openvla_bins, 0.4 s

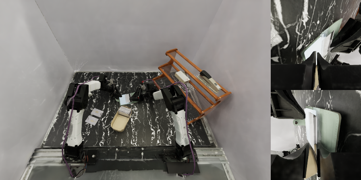R -32 71 947, -91 8 41, 39 51 76, 16. L -127 45 966, 75 25 61, 62 -59 -52, 0. Camera 812, 1 -62 -79

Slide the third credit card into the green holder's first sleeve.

131 126 129 133 141 118 46 128 128 128 128 128 128 0
